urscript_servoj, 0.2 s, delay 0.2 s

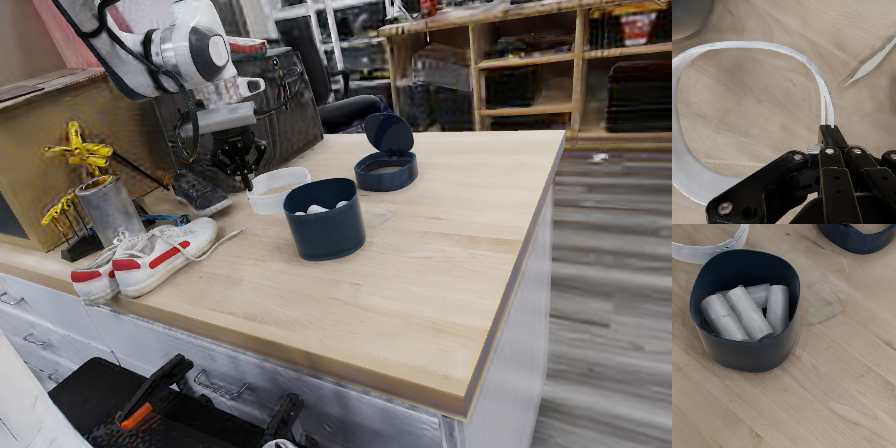R joints 16 31 6 -107 -4 138 -6, 593 238 90, -1 0 -100, -49 87 0, 2. Camera -29 -405 423, 72 52 -47, 48 -85 -20
servoj([0.2745, 0.5486, 0.1118, -1.8705, -0.0782, 2.4120, -0.0997])
rq_move(249)

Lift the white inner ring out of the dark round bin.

servoj([0.2909, 0.6256, 0.0970, -1.8270, -0.0921, 2.4498, -0.0562])
rq_move(255)
